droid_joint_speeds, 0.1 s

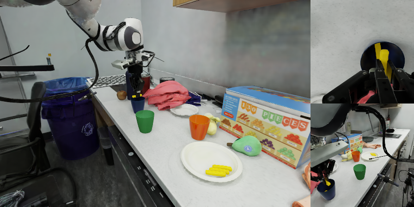R joints 20 31 6 -87 -4 118 38, 633 296 101, 0 0 -100, 18 98 0, 11. Camera 178 -342 357, 63 69 -37, 73 -68 -1

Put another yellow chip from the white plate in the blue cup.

[-0.01, 0.00, 0.02, -0.01, -0.01, 0.01, 0.01, 1.00]
